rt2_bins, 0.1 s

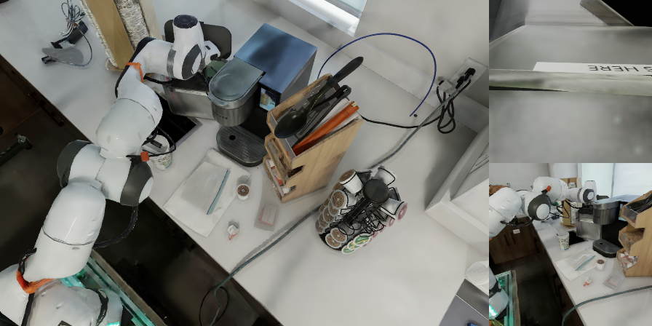R 761 268 91, 6 5 -100, -52 86 1, 33. Camera 263 -377 1056, 35 30 -89, 65 -76 0

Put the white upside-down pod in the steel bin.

0 128 128 128 128 128 128 255
